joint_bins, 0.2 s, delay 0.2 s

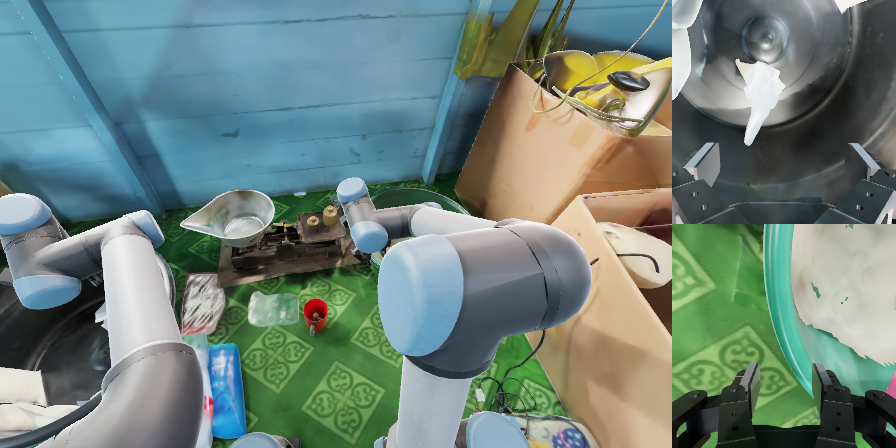R joints -172 -71 110 -123 -108 -15, 505 -90 227, -6 -32 -95, 41 -87 27, 37. L joints -147 -88 100 -119 -79 -141, 376 678 362, 15 31 -94, 5 94 33, 85. Camera -43 71 1008, 66 -4 -75, -4 -100 1

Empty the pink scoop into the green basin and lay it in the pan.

128 129 128 129 128 129 112 128 128 128 128 128 128 255
